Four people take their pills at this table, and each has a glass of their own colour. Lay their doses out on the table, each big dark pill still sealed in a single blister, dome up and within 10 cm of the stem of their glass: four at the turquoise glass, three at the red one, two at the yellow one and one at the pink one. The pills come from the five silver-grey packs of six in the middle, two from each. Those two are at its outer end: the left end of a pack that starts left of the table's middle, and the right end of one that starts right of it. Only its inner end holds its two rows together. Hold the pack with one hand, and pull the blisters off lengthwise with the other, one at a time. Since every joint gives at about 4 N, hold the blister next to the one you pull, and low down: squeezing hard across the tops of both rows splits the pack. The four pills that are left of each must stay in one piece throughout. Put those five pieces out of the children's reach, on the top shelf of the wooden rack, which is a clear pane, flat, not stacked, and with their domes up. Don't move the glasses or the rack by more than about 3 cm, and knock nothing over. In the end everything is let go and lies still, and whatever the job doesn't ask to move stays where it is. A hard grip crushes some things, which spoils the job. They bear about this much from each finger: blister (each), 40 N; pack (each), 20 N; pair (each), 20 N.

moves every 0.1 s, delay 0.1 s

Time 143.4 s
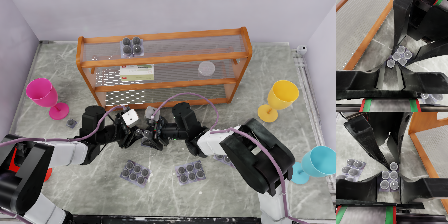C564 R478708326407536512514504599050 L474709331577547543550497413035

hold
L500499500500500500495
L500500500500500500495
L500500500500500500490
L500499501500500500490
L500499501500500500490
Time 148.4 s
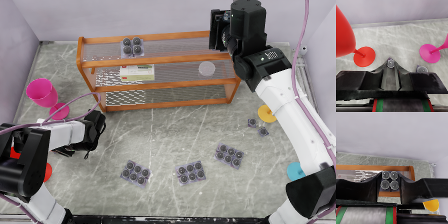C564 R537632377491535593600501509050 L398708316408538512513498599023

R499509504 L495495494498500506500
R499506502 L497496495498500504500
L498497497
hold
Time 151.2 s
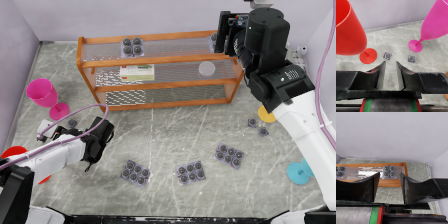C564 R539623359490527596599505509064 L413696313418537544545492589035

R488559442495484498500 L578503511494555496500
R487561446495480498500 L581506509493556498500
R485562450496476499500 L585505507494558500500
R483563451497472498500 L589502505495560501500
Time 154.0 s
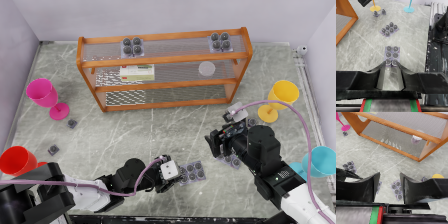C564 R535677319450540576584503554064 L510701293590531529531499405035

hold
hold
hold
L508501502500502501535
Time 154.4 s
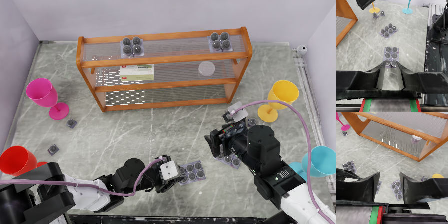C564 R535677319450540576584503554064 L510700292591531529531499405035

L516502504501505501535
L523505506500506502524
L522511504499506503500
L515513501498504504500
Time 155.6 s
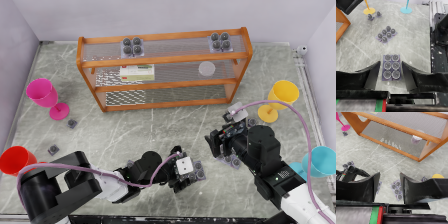C564 R535677319450540576584503554064 L521705296592533523525500403069

L498513498497500504500
L498510498497500503500
L498507498498500503500
L497508498498500503500
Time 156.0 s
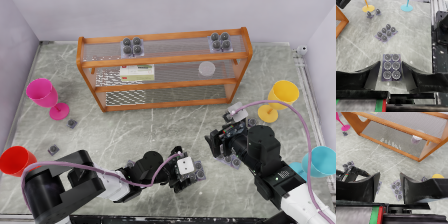C564 R535677319450540576584503554064 L521706296591533523525500403069

L497508498498500503500
L497508498498500503500
L497508498498500503500
L498507498
L498505498
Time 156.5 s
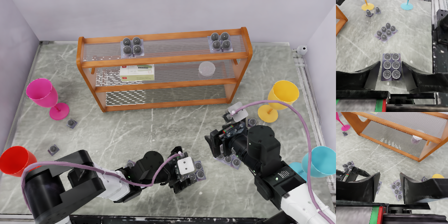C564 R535677319450540576584503554064 L520707296591536523525499403069

L499502499
hold
hold
hold
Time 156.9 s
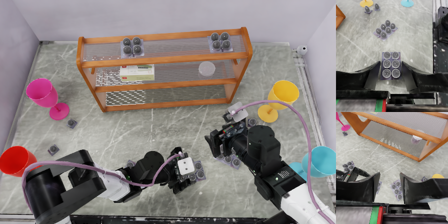C564 R535677319450540576584503554064 L520708295590537522524498403069

hold
R500500499499500500495 L500499500500500499495
R500500499499500500495 L500499501500499499495
R500500500499500500490 L500499501500499499490
R500499500500500500490 L500499501500499499490
R500499500500500500490 L500499501500500499490
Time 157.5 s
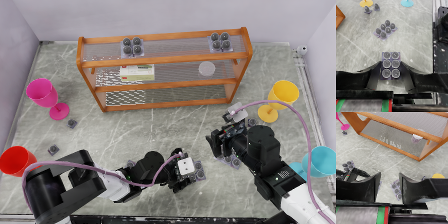C564 R535677319450541576584503554053 L520708295590537522524498403058

R500498501500501500490 L500499501500500499490
R500498501500500500490 L500499501500500499490
R500498501501500500490 L500499500500500499490
R499497501501500500493 L500499500500500500490
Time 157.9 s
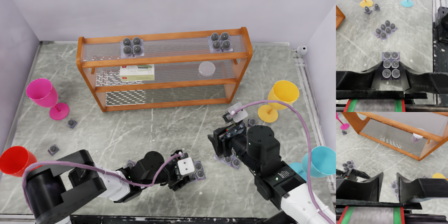C564 R535677319450542576584504553040 L520708295590536522524499403049

R499497501 L500499500500500500495
R499497501 L500499500500500500495
R500497501 L500499500500500500495
R500497502 L500499500500500500505
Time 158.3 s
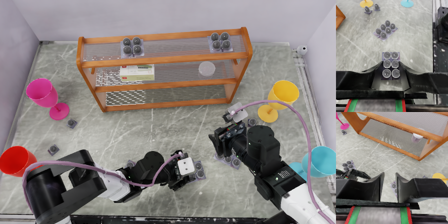C564 R535677319450542576584504553036 L520708295590536522524499403049

R500497501
R502497495499499499500 L499496498500501501500
R505497490498498498500 L499493496499503502500
R506496478497498498500 L499486504499510503500
R505493468498498498500 L499478511498516504500
R491507470502502501500 L500478531499524503500
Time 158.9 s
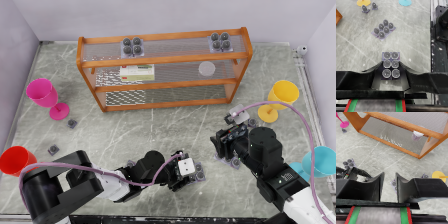C564 R537676315450543575584503554036 L520707295591539516518497402049

R477525476504506504500 L499481546500528503500
R471551486502506504500 L491493543500532501500
R476559498501507503500 L482510532498534501500
R481545511503506504500 L477527512495532502500
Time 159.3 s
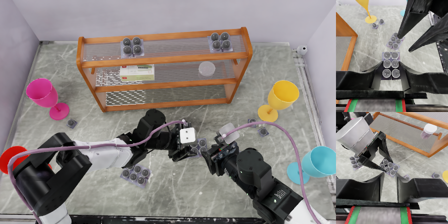C564 R528689305449544573583503556036 L521698318594535500499503400049

R479527517507504506500 L478531502494528500500
R478511518508501508500 L487525493495520499500
R480504517508500508500 L493519491496513498500
R487501513506501507500 L497510488496509499500
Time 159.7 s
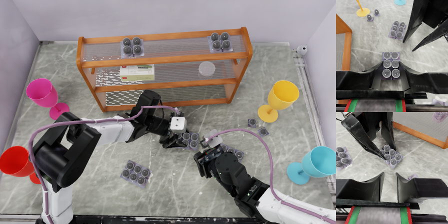C564 R524702310452546574584502554036 L516707322591537483482499402049

R493500509505501505500 L498503491497506499500
R496497505504501504500 L499499493497505499500
R498496503503501503500 L499498494497504499500
R500497501502501502500 L499499494497503499500
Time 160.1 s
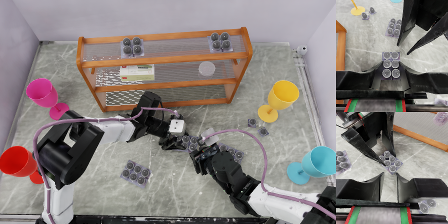C564 R521702312450543576584503554036 L516708321591536481480499402049

L499499494497503499500
L499499495497503499500
L499500496498502500500
R502501499 L500500498
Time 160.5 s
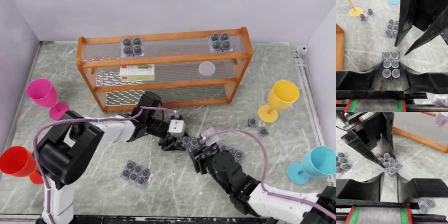C564 R521701312450541576584503554036 L516707320591535477477498403049

R502502499 L499502498
R502503498 L499502499
R501503498
R501502499
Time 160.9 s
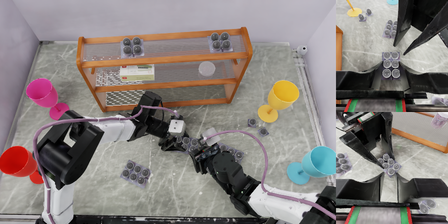C564 R522702312451541577585503553036 L516707320591535477476497403049

hold
hold
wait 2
R497504504499499499500
R495507508499498498500
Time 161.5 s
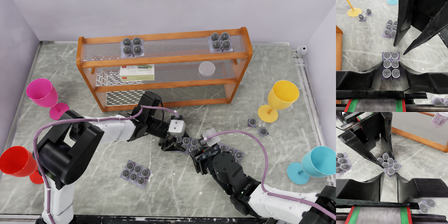C564 R522702312451541577585503553036 L516707320591535477476497403049

R493508511499497498500
R491501513500496499500
R490494513502497501500
R490493511502497501500
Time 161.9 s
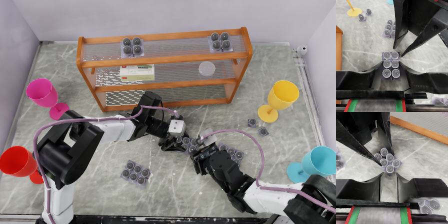C564 R522708313452547574585502553036 L516707320591535477476497403049

R492497509501498500500
R494500508501499499500
R494499508
R495496508
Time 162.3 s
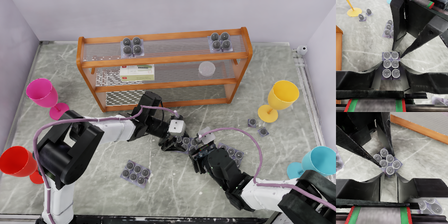C564 R522710313453549573585502553036 L516707320591535477476497403049

R495493509
R496492508
R495492507
R495493507
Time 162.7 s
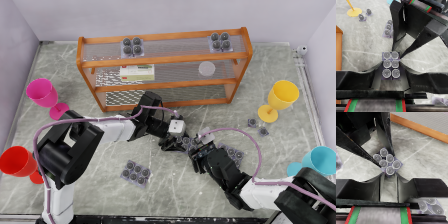C564 R521710314452548574585502553036 L516707320591535477476497403049

R495493507
R496493507
R497495505
R498496504
R498497502 L499502499
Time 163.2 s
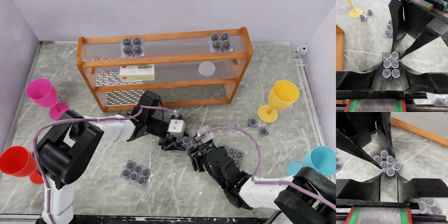C564 R520708315452547574584501554036 L516707320591535477477498403049

hold
R501502498
R501502497
R501502498
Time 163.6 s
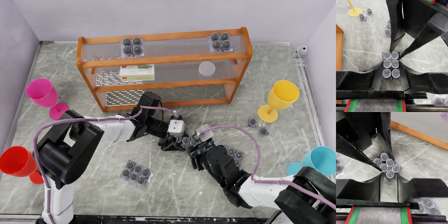C564 R520708316452546574584501554036 L516708320591535477477498403049

R501502498
R501502498
R502502498
R502502498
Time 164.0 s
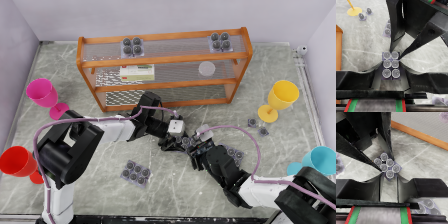C564 R520708316451546574584501554036 L516708320591535477477497403049

R502502498
R502502498 L501499501
R502502498499500499495
R501501499499500499495
R501501499499500499490 L501499501
R501501499499500499490 L501499502
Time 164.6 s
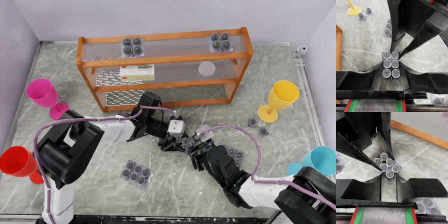C564 R520708315452546574584501554030 L516708320591535477477497403049

R501500499499500500490 L500498502
R501500500499500500490 L500498502
R501500500499500500490 L501499501
R501500500500500500495
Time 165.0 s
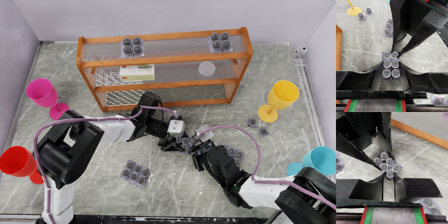C564 R520708315451547574584502555023 L516708320591535477477497403049

R500500500500501500495
R502501499500500499495 L500499502
R503501498500499499505 L500499502
R507501497 L500499502
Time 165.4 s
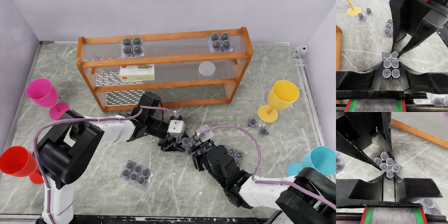C564 R520708315451547573584502555023 L516708320591535477476497403049

R511501496
R515498495
R518495495499500498500
R518493497499503498500 L497502502
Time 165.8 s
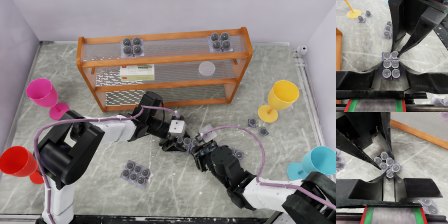C564 R524707314451547573584502555023 L517707320591535476476497403049

R513491498499504499500 L498502500
R519490498498511498500 L499501498
R529487500497519498500 L499501497
R546485507498534498500 L499501497
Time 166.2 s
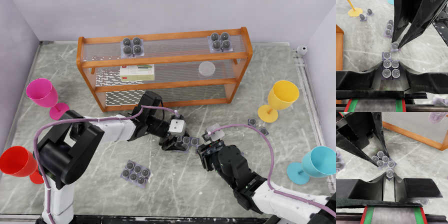C564 R529701314456547577587501549023 L516707320591536478477498403049

R558485514498546499500 L499501497
R568491518498555499500 L499501497
R574493519500559499500 L499501498
R582495513503561499500
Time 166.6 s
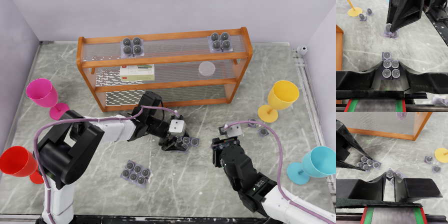C564 R544697318492548588600501509023 L516708320591536477477497403049

R589496508505563499500
R591498497507562497500
R590499488509561496500
R584499482510559494500
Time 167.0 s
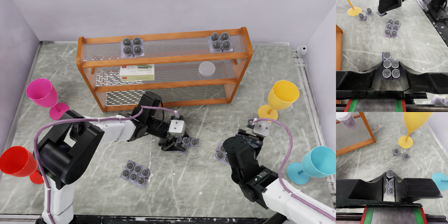C564 R569697319542545579588500453023 L516708320591536477477497403049

R580500480510557493500
R569504484510549493500
R560509488511542492500
R544514491508529493500
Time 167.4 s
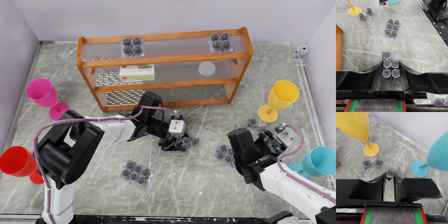C564 R590701314577540550554500416023 L516708320591536477477497403049

R530516496506519493500
R517510499505510494500
R510506501504506494500
R507501499503504495500
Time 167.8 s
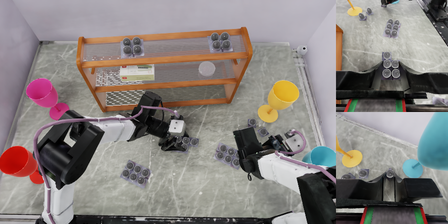C564 R596706312584538539542500409023 L516708320591536477477497403049

R507499497502503494500
R506498497502503494500
R506498497501503494500
R506498496501503494500
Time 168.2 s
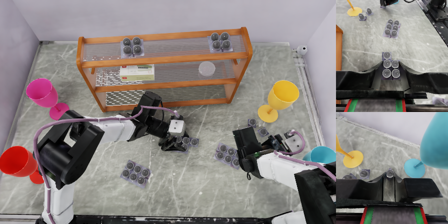C564 R596707313584538539541502409023 L516708320591535477477497403049

R507498496500503494500
R506498496500502495500
R504498497500502496500
R502498498
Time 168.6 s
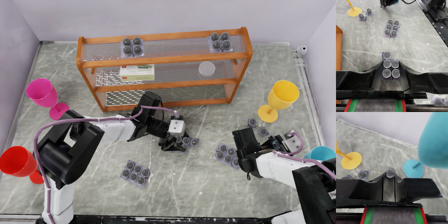C564 R598706312586534537539500408023 L516708320591535477476497403049

R501500498
hold
hold
hold
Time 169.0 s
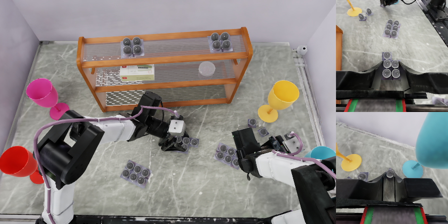C564 R598706312587533537538501408023 L516708320591535477476497403049

hold
hold
hold
hold
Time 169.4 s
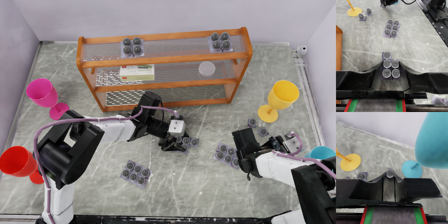C564 R598706312587533536538500408023 L516708320591535477476497403049

hold
R499500501500499501514
R499500501500499501513
R499500501500499501510
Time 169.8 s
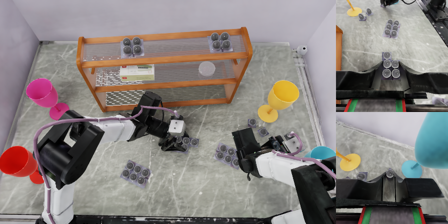C564 R598706312587533536538500408035 L516708320591535477476497403049

hold
hold
hold
R500491499503500501500
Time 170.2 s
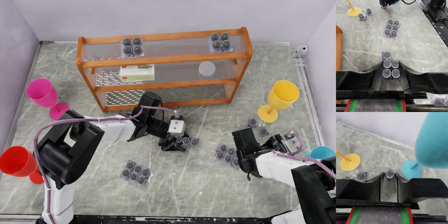C564 R598706312587533536539499408036 L516708320591535477476497403049

R500481498506500502500
R497475496507499503500
R495474492507499503500
R488484492502496503500
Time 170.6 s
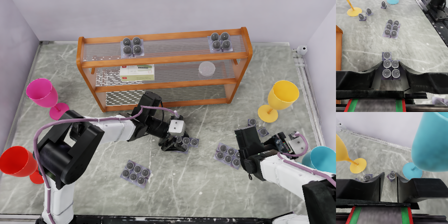C564 R598698312586532540539510409036 L516708320591535477476497403049

R482491494498493503500
R463495502494478505500
R445494511493465508500
R432497517491452508500
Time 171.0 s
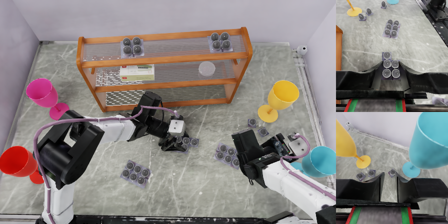C564 R590695312577536552553510416036 L516708320591535477476497403049

R429504520488445506500
R424511521488440501500
R416511523490436498500
R406505518497432497500
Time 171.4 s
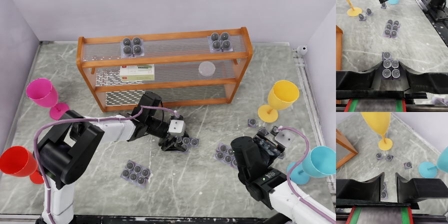C564 R572697316542547578587505451036 L516708320591535477476497403049

R401498513503431497500
R404494504507431498500
R407489498510432500500
R413488497512436502500
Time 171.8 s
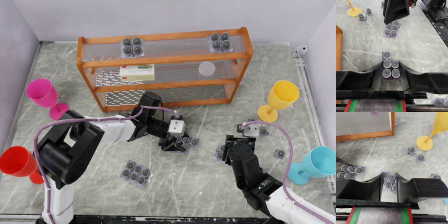C564 R548700317491548587599501510036 L516708320591535477476497403049

R415489496512440504500
R430495501510453504500
R445497505509466505500
R459492512508479507500
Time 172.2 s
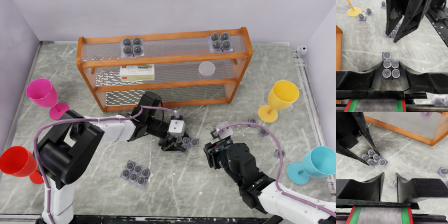C564 R531705315453549574585500553036 L516708320591535477476497403049

R467486518508488508500
R472485521507493507500
R476489520505495505500
R479496516502496504500
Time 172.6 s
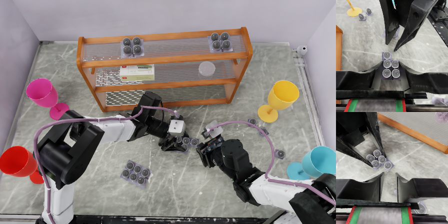C564 R527707319449548571581500558036 L516708320591535477476497403049

R481499514501496503500
R483498512501496503500
R484496511502496504500
R486494508502496504500
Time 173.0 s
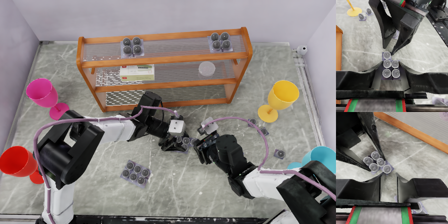C564 R525710321449551570581500559036 L516708320591535477477497403049

R488494507502497504500
R489494506502497504500 L502500498
R489494505502497504500 L501499498
R489494505502497504500
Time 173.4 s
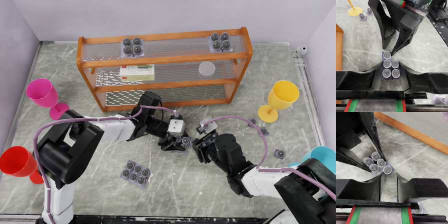C564 R525710321449550570581500559036 L516708320591535477477497403049

R489494505502497504500
R491494505502497503500
R493494504502498503500
R495494503502499502500
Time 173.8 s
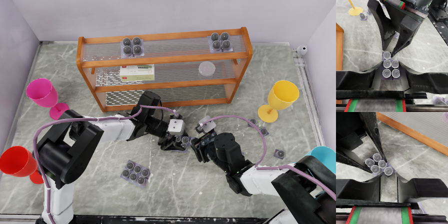C564 R523710322447549569579502561036 L516708321591535478477497403049

R496495502
R498495502
R499496502
R499497501
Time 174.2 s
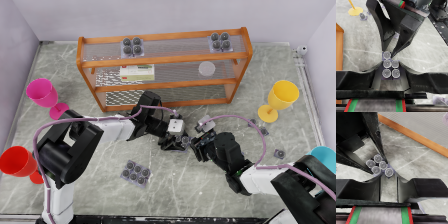C564 R522709323446548569579502561036 L516708321591535478477497403049

R500498501
hold
hold
hold
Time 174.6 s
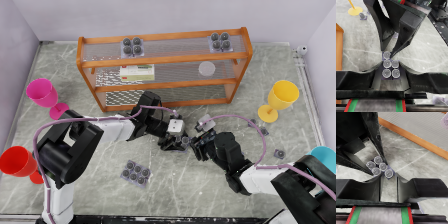C564 R522708323445547569579502561036 L515708320591535478477497403049

hold
R501501499499500500495
R501501499499500500495
R501501499499500500490
R501501499499500500490
R501501499499500500490
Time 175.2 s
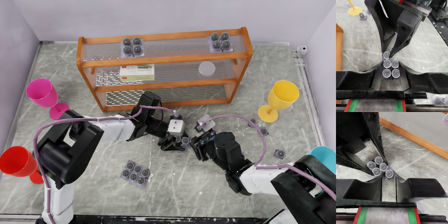C564 R521708322444547568578503562024 L516708320591535478477497403049

R502501500500501499490
R502501500500501499490
R502501500500501499495
R502501500500501499495
